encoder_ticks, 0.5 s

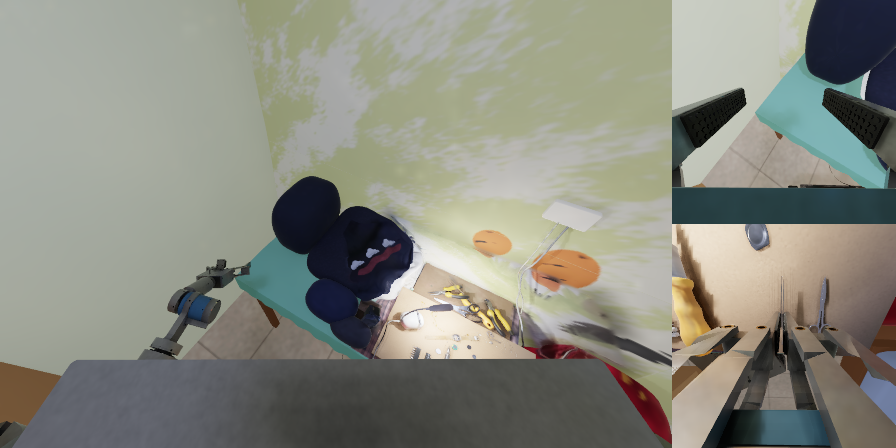R joints 75 -75 -67 -82 20 74 6, 156 -500 31, 1 0 -100, -51 -86 -1, 3. L joints -79 -90 103 -102 17 45 -19, 570 403 223, 75 1 -67, 2 -100 0, 93. Torso joints 248. Base. Camera 51 -1 1011, 69 0 -73, 0 -100 -1
2902,1190,1282,1115,2276,2886,2111,3,1145,1020,3215,889,2238,2561,1835,93,248,0,0,2048

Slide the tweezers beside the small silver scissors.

2908,1188,1282,1133,2274,2873,2108,0,1145,1020,3215,889,2238,2561,1835,93,248,0,0,2048
